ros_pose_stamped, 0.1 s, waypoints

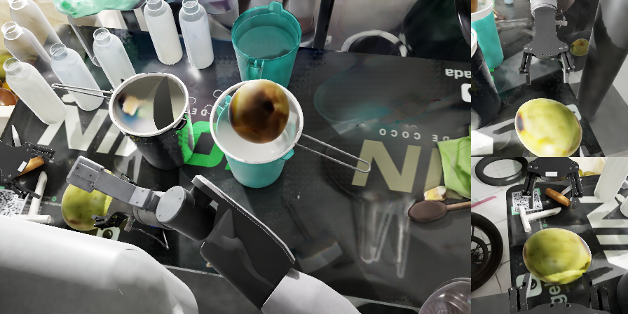R 230 149 126, 13 77 -63, 99 -16 1, 70. L 249 295 126, -12 -76 -64, -99 17 -1, 70. Camera 46 -194 864, 40 15 -90, 23 -97 -6
right_pose: {position: {x: 0.2302, y: 0.1494, z: 0.1258}, orientation: {x: -0.687, y: -0.586, z: -0.330, w: 0.277}}
right_gripper: {position: 0.0697}
left_pose: {position: {x: 0.2487, y: 0.2952, z: 0.1256}, orientation: {x: 0.581, y: -0.694, z: 0.277, w: 0.322}}
left_gripper: {position: 0.0704}

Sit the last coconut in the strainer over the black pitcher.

right_pose: {position: {x: 0.2295, y: 0.1485, z: 0.0987}, orientation: {x: -0.688, y: -0.586, z: -0.327, w: 0.277}}
right_gripper: {position: 0.0693}
left_pose: {position: {x: 0.2458, y: 0.2959, z: 0.0983}, orientation: {x: 0.580, y: -0.697, z: 0.268, w: 0.325}}
left_gripper: {position: 0.0703}
